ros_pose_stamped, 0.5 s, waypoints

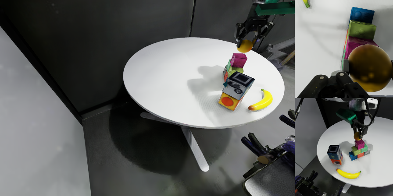R 585 -140 219, -2 2 -100, 52 85 1, 57. Camera 217 516 524, 66 -24 -71, -42 -90 -8
pose: {position: {x: 0.5852, y: -0.1396, z: 0.2188}, orientation: {x: -0.270, y: -0.963, z: -0.007, w: 0.014}}
gripper: {position: 0.0574}

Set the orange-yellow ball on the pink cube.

pose: {position: {x: 0.5906, y: -0.1480, z: 0.2153}, orientation: {x: -0.271, y: -0.963, z: 0.004, w: 0.000}}
gripper: {position: 0.0176}
